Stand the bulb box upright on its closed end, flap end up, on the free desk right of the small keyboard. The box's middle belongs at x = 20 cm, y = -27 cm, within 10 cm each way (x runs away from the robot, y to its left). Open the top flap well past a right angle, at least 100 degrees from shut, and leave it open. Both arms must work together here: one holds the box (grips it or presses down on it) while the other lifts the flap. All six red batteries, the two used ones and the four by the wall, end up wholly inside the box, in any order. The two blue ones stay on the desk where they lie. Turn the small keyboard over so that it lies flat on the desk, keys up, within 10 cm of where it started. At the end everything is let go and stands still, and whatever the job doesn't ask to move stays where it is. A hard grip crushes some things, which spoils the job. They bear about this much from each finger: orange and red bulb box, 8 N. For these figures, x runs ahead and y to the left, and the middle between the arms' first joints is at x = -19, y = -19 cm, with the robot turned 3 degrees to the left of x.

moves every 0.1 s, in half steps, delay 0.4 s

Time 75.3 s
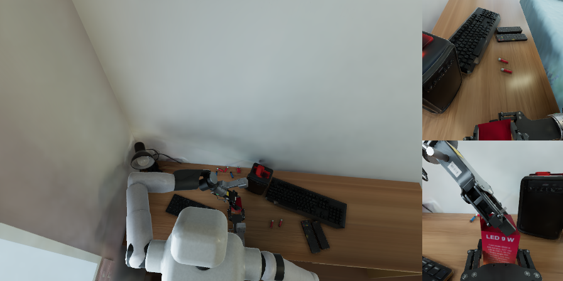C557 R542828347497504600600504503052e602779253 L546816347565575486494486401058e428740343

hold
L504480502500500500508
L508458501
L510462501
L510478503
L504494502
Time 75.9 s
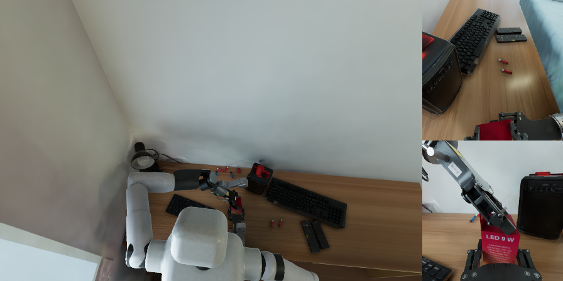C557 R542827347496504600600504504052e602779253 L546816347564575485494486401056e428740343

L504494502
L502494502
L502494502
L502494502
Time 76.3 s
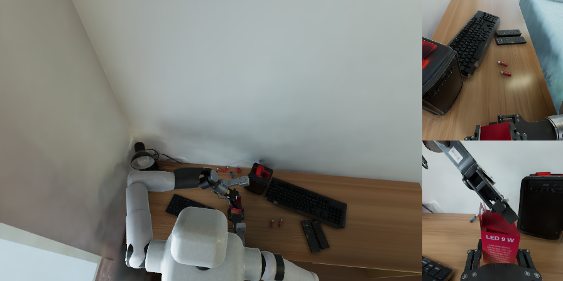C557 R542827347497504600600504503052e602779253 L547812347564575485494486401055e428738343

L502496502
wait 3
L496512496500500500514
L490524495
L490528495500500502496
L495524494498500502495
L500516498500500500495
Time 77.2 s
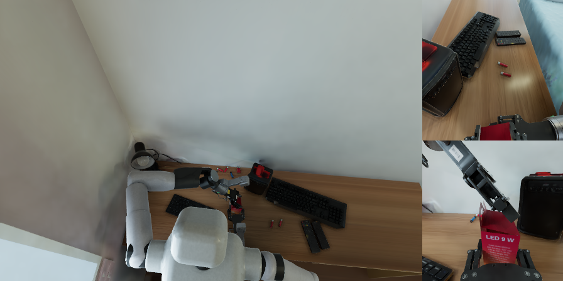C557 R542827347497504600600504503052e602779253 L547812348565575486494487401059e428739343

L498514498
L498510500
L498508502
L498506502500500500495
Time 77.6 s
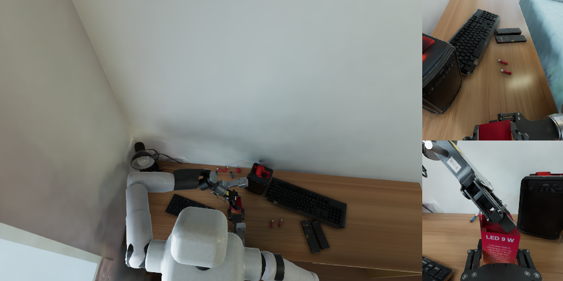C557 R542827347497504600600504503052e602779253 L546815347565575485494486401060e428740343

L500506500500500500495
L500504500
L498504500
L498504500
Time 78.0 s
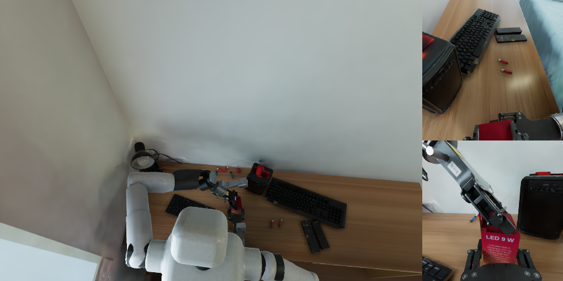C557 R542827347497504600600504503052e602779253 L546816347565575485493486401057e428740343

L508482501
L518460502
L516464503
L514474503502502498508
R498504498 L506488501
L502496498
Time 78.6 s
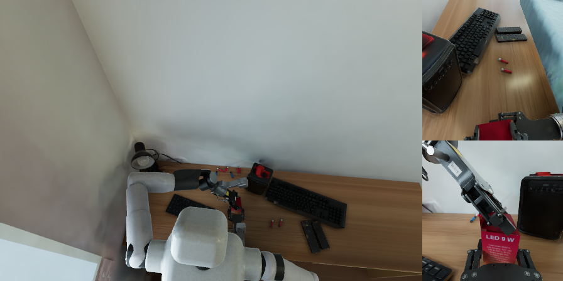C557 R542827347497503600600504503052e602779253 L546815347563576485494486401057e428740343

hold
hold
L500498500500500500511
L500500500500500500511
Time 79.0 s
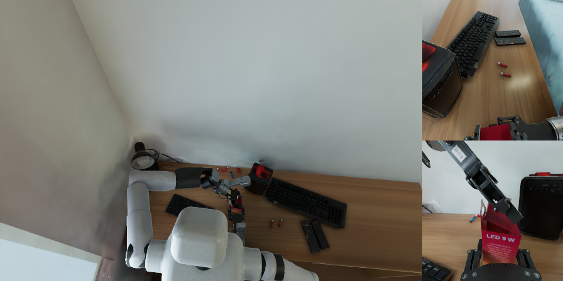C557 R542827347497503600600504503052e602779254 L548812347564575485493486401055e429738344

L500500500500500500507
hold
hold
hold
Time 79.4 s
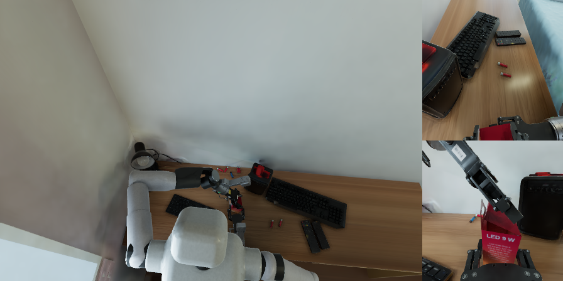C557 R542827347497503600600504503052e602779254 L548812347564575485493486401064e429738344

hold
L497500494511500509500
L497502486522502520500
L490502481520504518500
L479504492517504515500
L470510501515502513500
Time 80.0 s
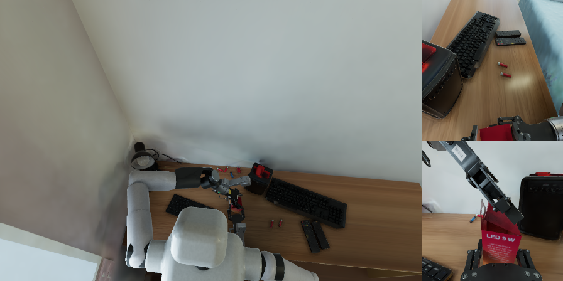C557 R542827347497503600600504503052e602779254 L547812348562578489495490401066e430737344

L468510501513502513500
L480508500509502507500
L496502500
L500500500500500500495
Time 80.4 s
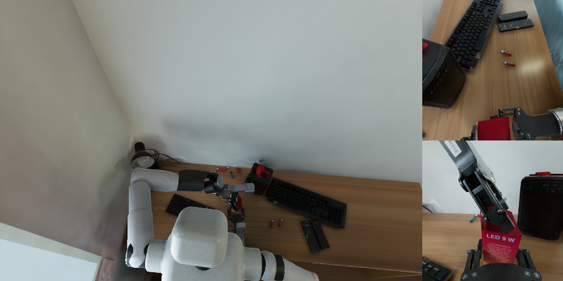C557 R542827347497503600600504503052e602779254 L544813346552585498493502400066e432735345

L500500500500500500495
L500500500500500500495
L500500500500500500495
L500500500500500500495
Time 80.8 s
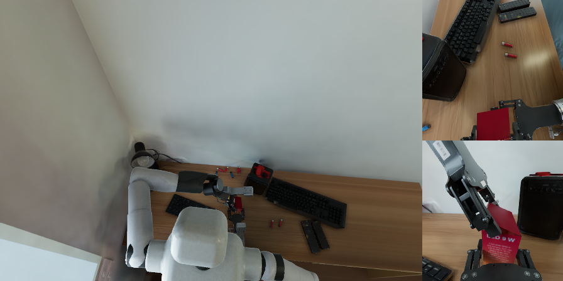C557 R542827347497503600600504503052e602779254 L541814346549587501493505400064e432733345

L500500500500500500495
L500500500500500500495
L500500500500500500495
hold
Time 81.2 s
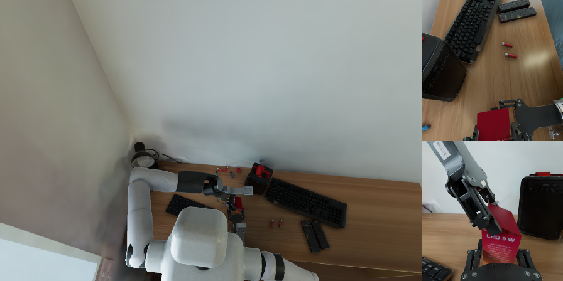C557 R542828347497504600600504503052e602779254 L541814346549587501493506400057e432733345

hold
L510492499501500506508
L520482500501500510500
L534476499501500510500
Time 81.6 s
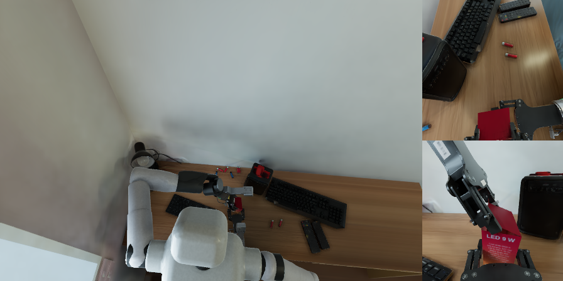C557 R542828347497504600600504503052e602779254 L541814347549587501493506400056e433733345

L542474500501500508500
L550478500503502506500e564468502
R496502496500498500508 L554482499503502506500e570464500
L539502507503500512500
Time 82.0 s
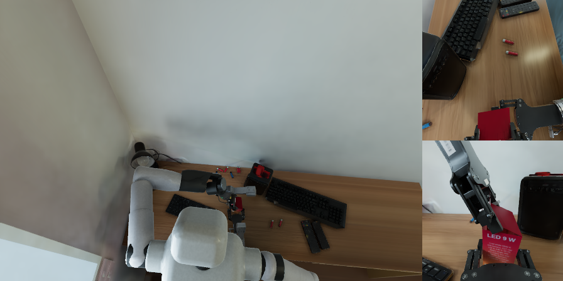C557 R542827347497503600600504503053e602779254 L543813347542591502493505400056e438731345

L535510507503498512500
L530518503501498512500
L526524504501500512500e561488489
L514516503501500508517e537486491
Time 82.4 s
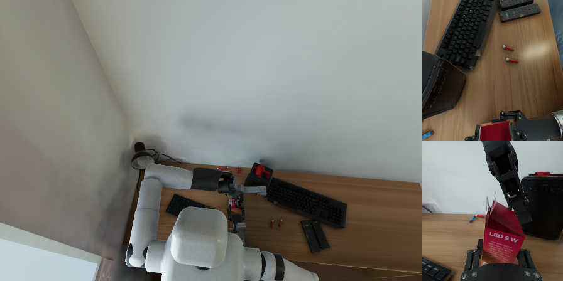C557 R542827347497503600600504503054e602779254 L552810347536593502492505400054e451727345

L505504506502500502517
L500500504500500500511
hold
hold
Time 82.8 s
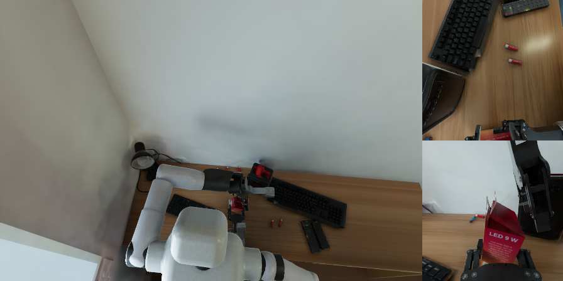C557 R542827347497503600600504503054e602779254 L557814347529596503492505400059e460726344

hold
hold
L492470503
L486440501
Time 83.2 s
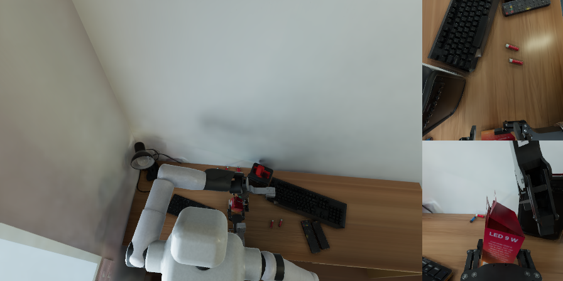C557 R542827347497503600600504503054e602779253 L557814347529596502492505400070e461724344

L484422503
L482420504e478428496
L488450501e488446495
L495482506
hold
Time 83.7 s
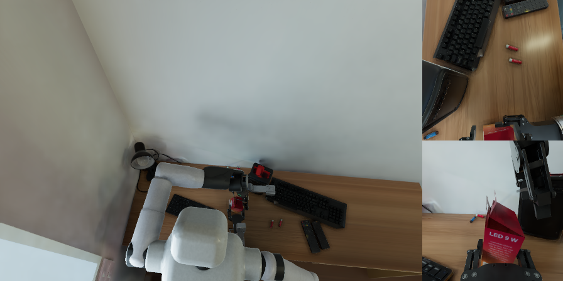C557 R542827347497503600600504503054e602779253 L555805348529596503492505400070e459720344

hold
hold
R500500502500500500514
R500500502500500500505
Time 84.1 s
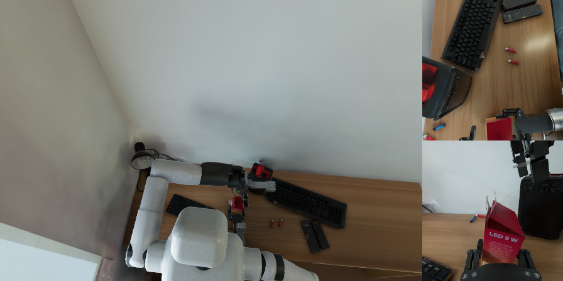C557 R542827347497503600600504503054e602779253 L553798348529596503492506400070e457713344

R500500502500500500506
hold
hold
hold
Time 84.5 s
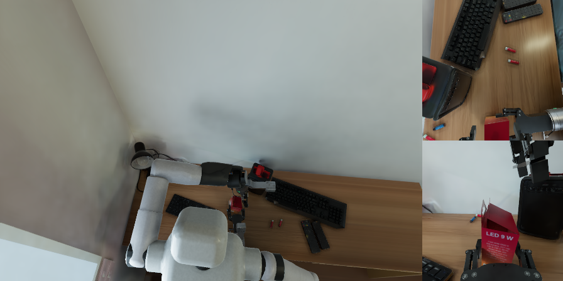C557 R542827347497503600600504503062e602779253 L553798348529596503492505400070e457713344

hold
hold
hold
hold
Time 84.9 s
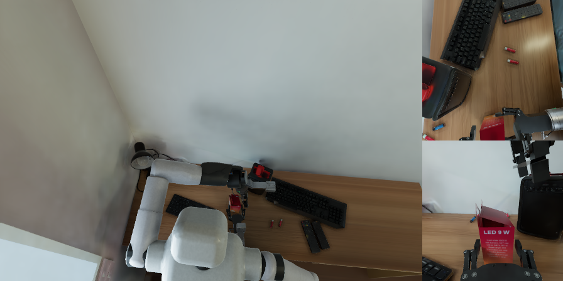C557 R542828347497503600600504503063e602779254 L553798348529596503492505400070e457713344

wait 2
R496500504498498500507
R493500509496496498507
R495498506496496498505
R496488518492494499500
R493478535488490499500e527474512
R496476526494492501495
R503486510500498500495
R502498500500500498495
